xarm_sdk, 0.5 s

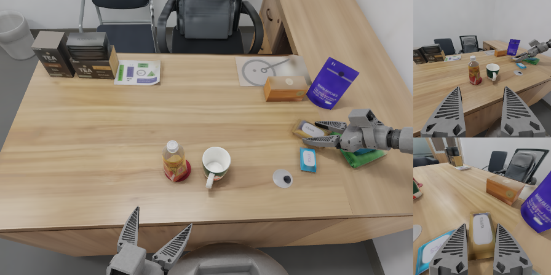R 636 -308 24, 51 54 -67, 73 -69 0, 86. L 316 206 169, 80 -29 -53, -34 -94 0, 119. Camera 183 145 773, 51 -8 -86, -6 -100 6
right.set_servo_cartesian([636.4, -307.7, 24.2, -179.9, -48.0, 46.7])
right.set_gripper_position(607)
left.set_servo_cartesian([316.4, 206.0, 169.3, 179.9, -58.3, -19.8])
left.set_gripper_position(845)

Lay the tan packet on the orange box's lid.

right.set_servo_cartesian([636.4, -307.5, 24.3, -179.9, -48.0, 46.7])
right.set_gripper_position(168)
left.set_gripper_position(850)
